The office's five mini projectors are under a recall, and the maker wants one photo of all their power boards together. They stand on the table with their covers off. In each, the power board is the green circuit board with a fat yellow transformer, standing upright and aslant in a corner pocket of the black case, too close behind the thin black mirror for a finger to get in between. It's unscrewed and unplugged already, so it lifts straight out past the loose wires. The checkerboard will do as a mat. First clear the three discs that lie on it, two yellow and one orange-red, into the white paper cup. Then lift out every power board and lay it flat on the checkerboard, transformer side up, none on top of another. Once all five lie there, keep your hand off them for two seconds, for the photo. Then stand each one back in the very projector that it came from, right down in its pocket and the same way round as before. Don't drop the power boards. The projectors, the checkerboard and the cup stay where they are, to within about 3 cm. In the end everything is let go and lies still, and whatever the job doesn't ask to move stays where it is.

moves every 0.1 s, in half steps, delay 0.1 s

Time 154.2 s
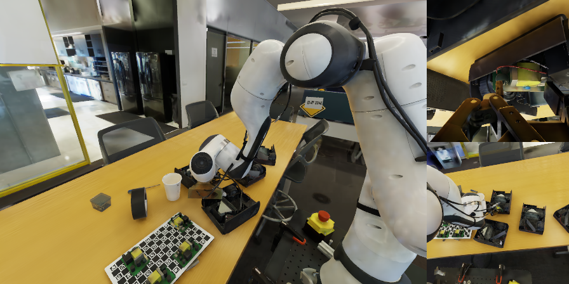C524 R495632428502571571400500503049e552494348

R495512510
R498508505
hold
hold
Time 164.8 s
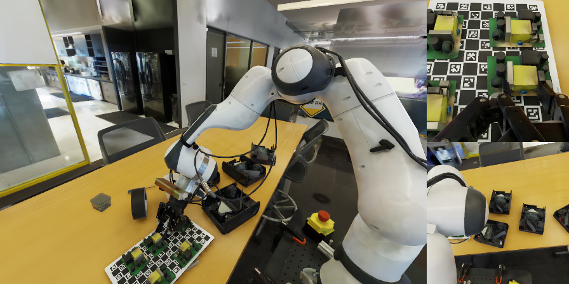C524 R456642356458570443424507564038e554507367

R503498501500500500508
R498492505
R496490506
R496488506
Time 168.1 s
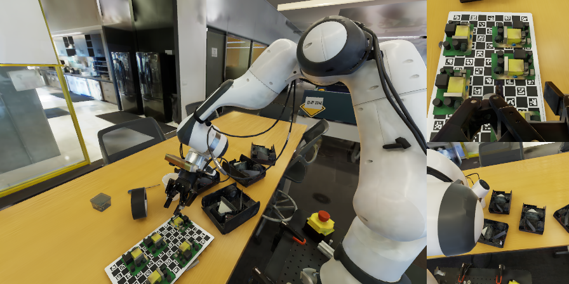C524 R464623366458570443423507564049e564494360

hold
hold
hold
hold
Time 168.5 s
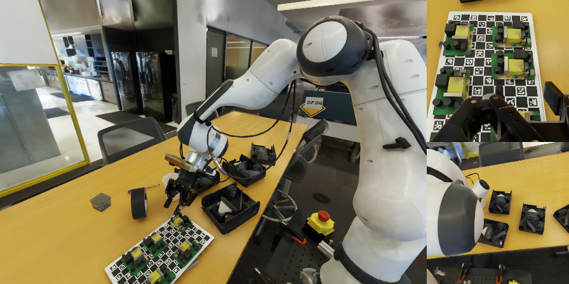C524 R464623366458570443423507564049e564494360

hold
hold
hold
hold
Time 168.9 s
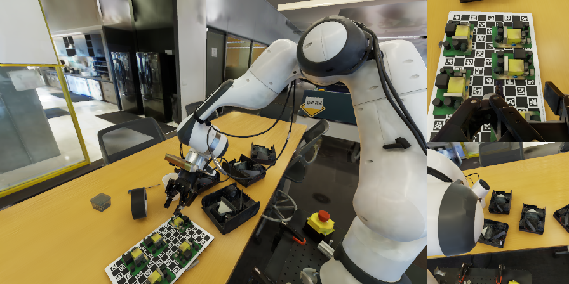C524 R464623366458570443423507564049e564494360

hold
hold
hold
hold
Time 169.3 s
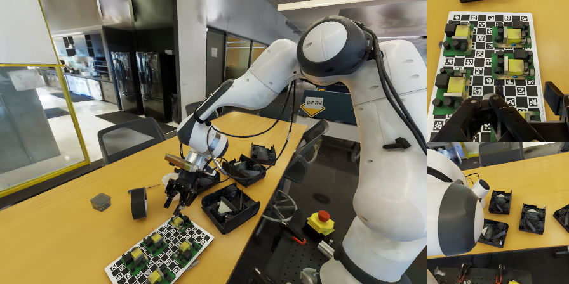C524 R464623366458570443423507564049e564494360

hold
hold
hold
hold
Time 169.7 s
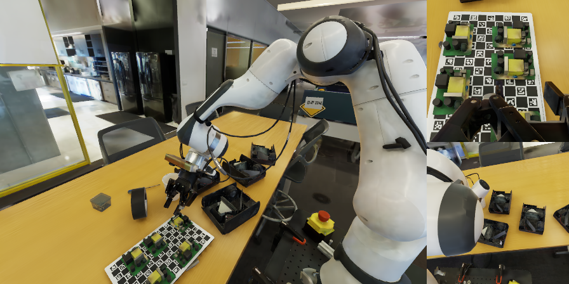C524 R464623366458570443423507564049e564494360

hold
hold
hold
R492512495
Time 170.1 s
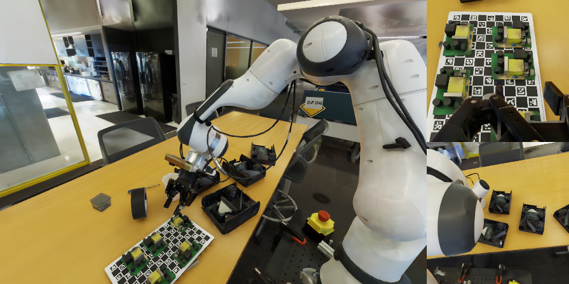C524 R464623366458570443423507564049e564494361

R485524488
R477542478
R471558472
R464566473
R463566473503502501500
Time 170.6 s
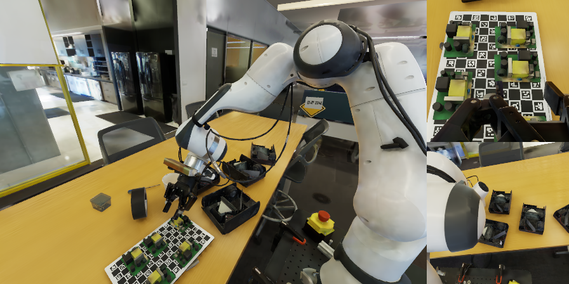C524 R463627363459570441423508563049e563496362

R463560480
R463554486
R464546490503502503500
R466542493504502505500
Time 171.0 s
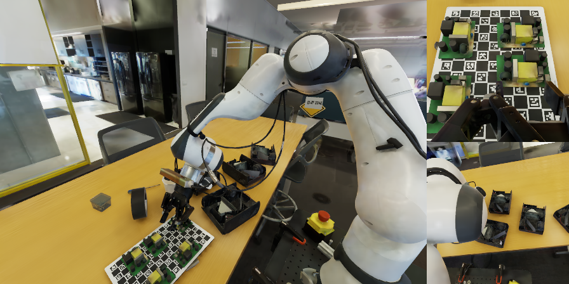C524 R461634358460570441423509564049e559500364

R469532496506502504500
R473530497506502504500
R475528496505502502500
R476526498
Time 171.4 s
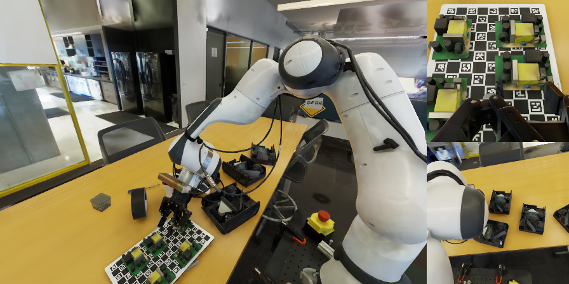C524 R459637357459570442424509564049e557503365

R478526497
R477528496
R478524497
R478524499504500505500
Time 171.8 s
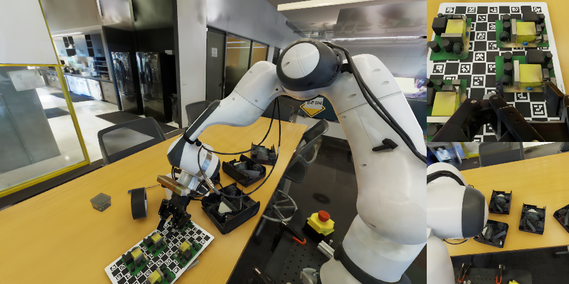C524 R459639355460570442424509564049e556504366

R479522501504500505500
R480520503504502505500
R482518502504502505500
R482516504
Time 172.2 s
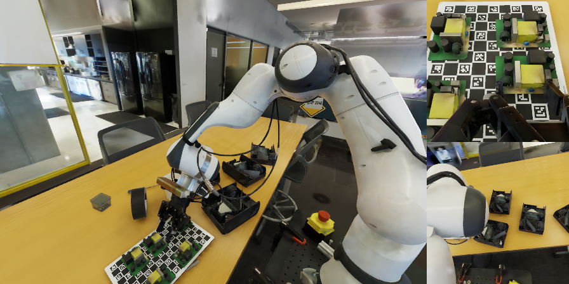C524 R458640355459570441424509564049e556505366

R482514504
R483512506
R483512506
R486512503
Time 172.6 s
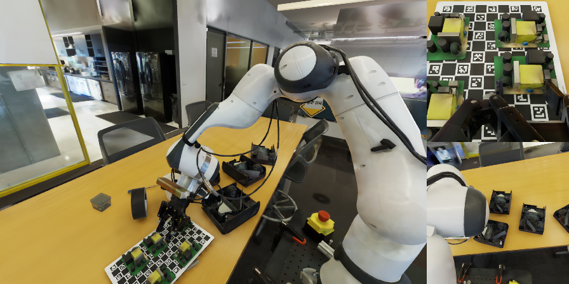C524 R458641355458570442424508564049e555505366

R490510502
R494506500
hold
hold
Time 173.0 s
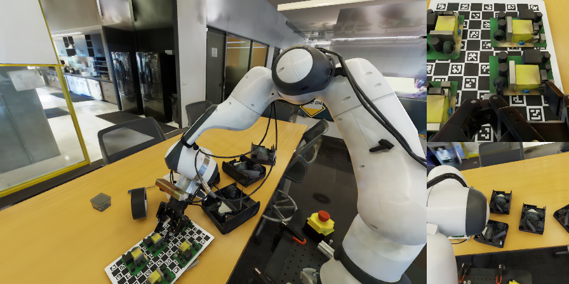C524 R456642355457570443424507565049e554507367

hold
hold
hold
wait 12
R501498497501500497460
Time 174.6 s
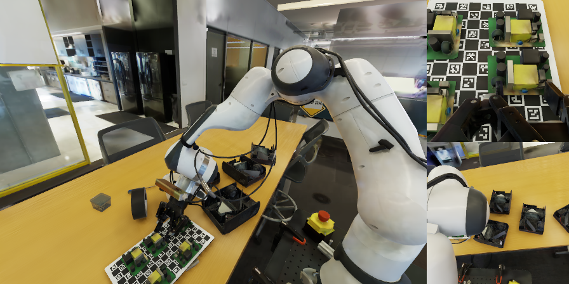C524 R456642356457570443424506565049e554507367

R503498497499500498460
R503498497499500498460
R503500497499500498465
R504500499499500498466
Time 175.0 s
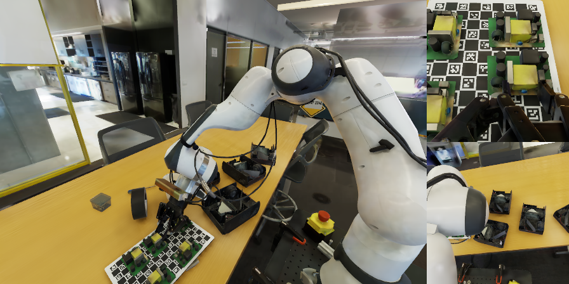C524 R456642356457570443424506565035e554507367

R504500499499500498466
R504500499499500498466
hold
hold
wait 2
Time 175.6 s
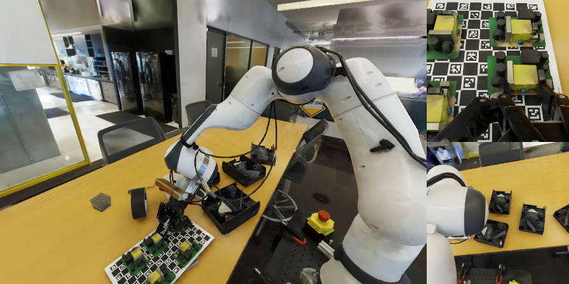C524 R456642355458571443424506565035e554506366

R499492498
R500482500
R499448503502498499490
R498414505503496497490
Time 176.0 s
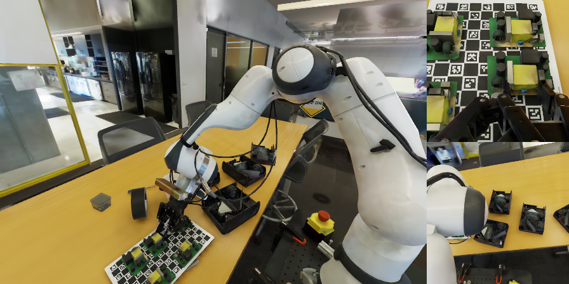C524 R456642355458571443424507565035e554505365

R507394519515490488490
R518386532527484482490
R530398542536480476490
R539412548539478473490
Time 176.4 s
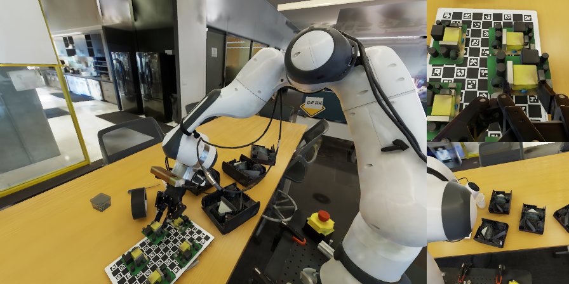C524 R456629359464577447422506562035e557497359

R544430556542478474490
R547444564542478474490
R549456570542478476490
R548462572542478476490
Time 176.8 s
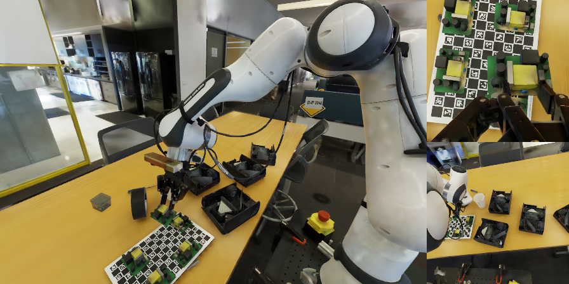C524 R462617368481591463416504554035e561488348

R546468573541478479490
R544470573541478479490
R543474576542476480490
R541478579544476482490
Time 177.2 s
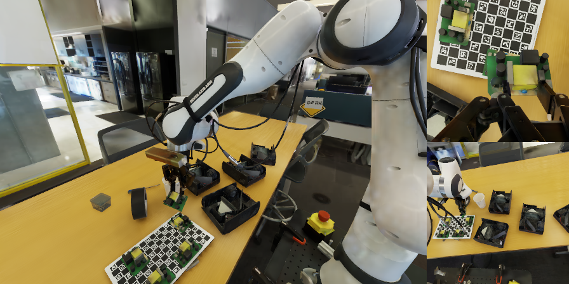C524 R470611380495599484411503546034e563485342

R543482578545476484490
R544484575545474484490
R543488576544474486490
R538490576545474488490
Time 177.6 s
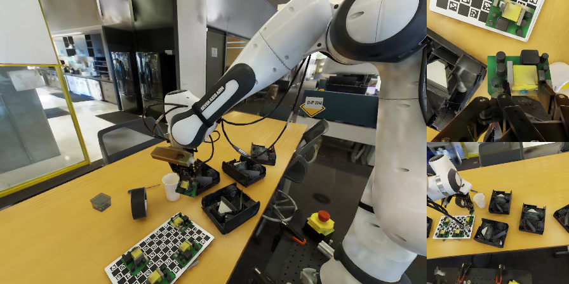C524 R477608393506600507407502537034e565483339

R536494576546472492490
R534496575546472492490
R533500573545470494490
R530502572545470494490
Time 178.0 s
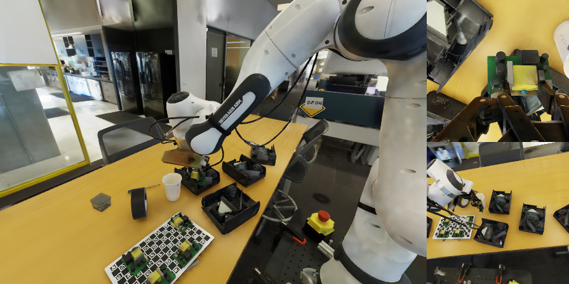C524 R485605406511594532404502527034e567481338

R530506570545470496490
R529510568544470497490
R527518563540470498490
R522524556533472498490
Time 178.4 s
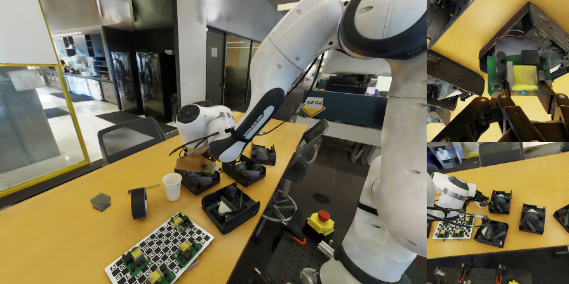C524 R493605419510582557401500517034e569480338

R515526546525476499490
R501526525515480499490
R490536512506484500490
R482546504502486499490
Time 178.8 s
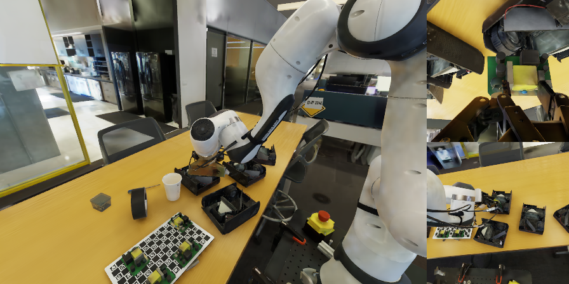C524 R499605428506572569400499509034e569481339

R482550502499488498490
R482552502497488499490
R480550503497488499490
R478546504497488499490
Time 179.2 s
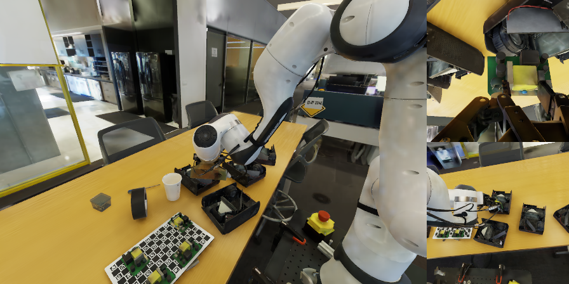C524 R500609429505570571400498508034e567482340

R477540502497488499490
R475540501496488499490
R473540501496490499490
R472538500495490498490
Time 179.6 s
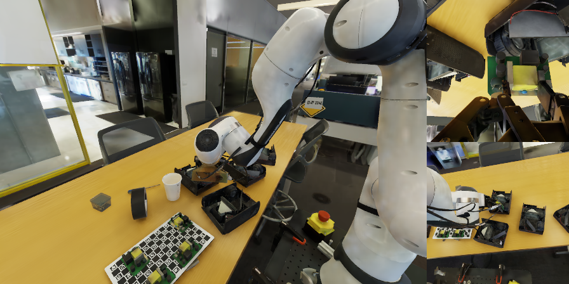C524 R500611429504570572400498508034e566482341

R470534500495490498490
R470530500495488498490
R470528500496488499490
R470526500496488499490
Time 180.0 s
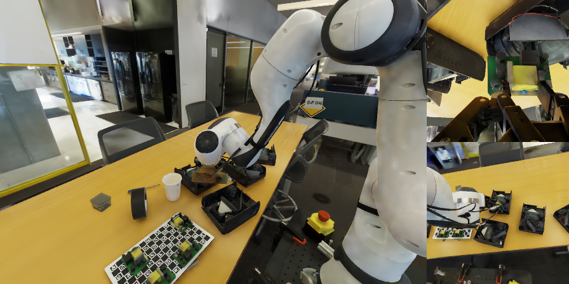C524 R500612429505570571400498508034e565483341

R472526500496490499490
R477524502497492499490
R484518504497494499490
R491510503
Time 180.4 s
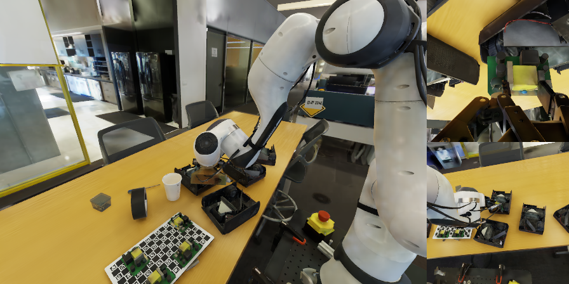C524 R498615429502571571400499504034e564484342

R496502501
hold
R504494501
R506494500
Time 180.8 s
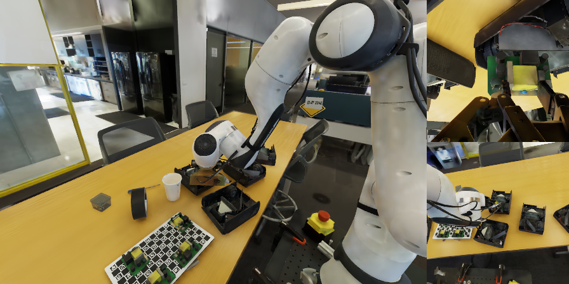C524 R496616429501571570400499503034e562485343

R506496498
R503496497
R502494495
R502494495
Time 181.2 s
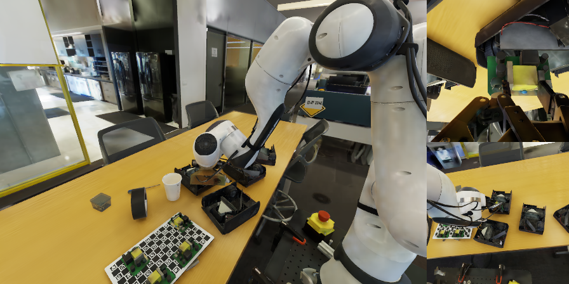C524 R497616429501571570400499503034e562485344

R502494495
R503496497
R505498496
R506500498
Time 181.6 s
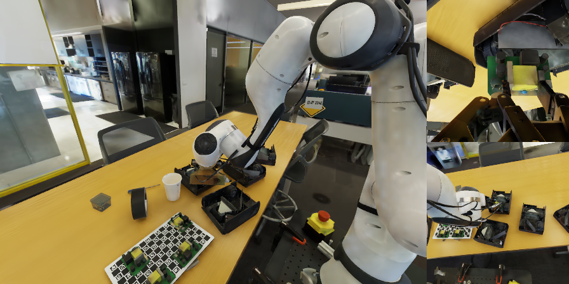C524 R496616429501571570400498503034e563485344

R506500498
R506500498
hold
hold
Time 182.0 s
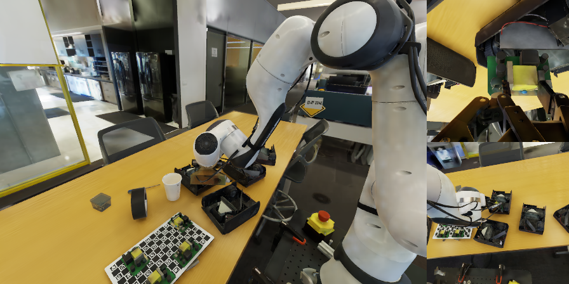C524 R497616429501571570400499503034e563485343

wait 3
R499502498
R499506496
R498512494502502499490
R495516493
R496516495
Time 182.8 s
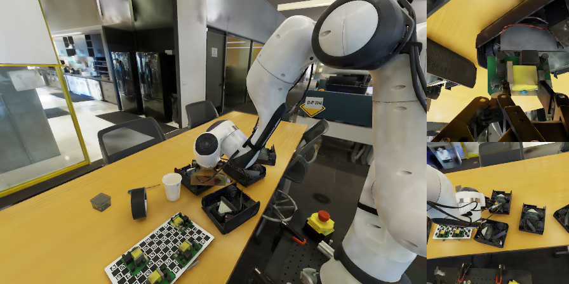C524 R497616428501572570400499503034e563485343

R497520499
R496524501504506501490
R497526503504506501490
R496528506504504501490
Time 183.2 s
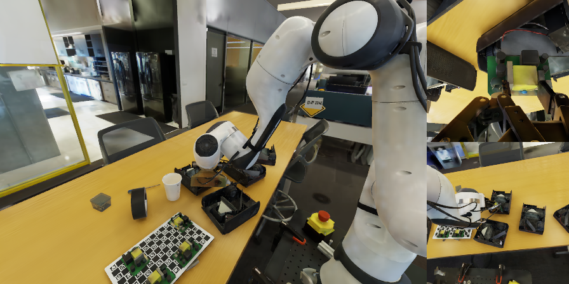C524 R497617427501572569400499502034e563485343

R494528506504504501490
R493526509505504502490
R489526510505504502490
R485526512505504502490
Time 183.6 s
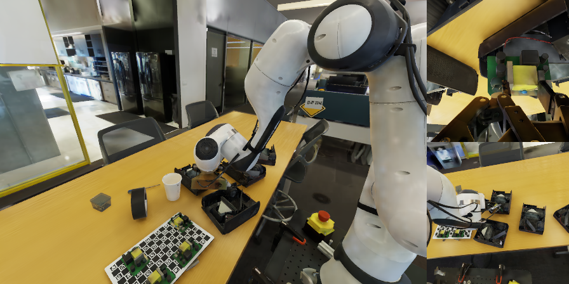C524 R498620426502572569400500502034e562486344

R481524513505504502490
R476520517505504502490
R471518519505504502490
R471516519505504502490
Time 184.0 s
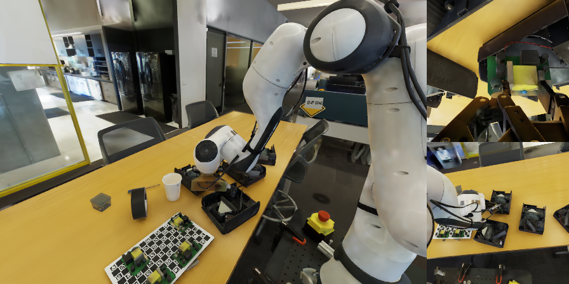C524 R497622426502572569400500503034e560487345

R471518519505504502490
R471520519505504502490
R476524517505506502490
R482526515504506501490
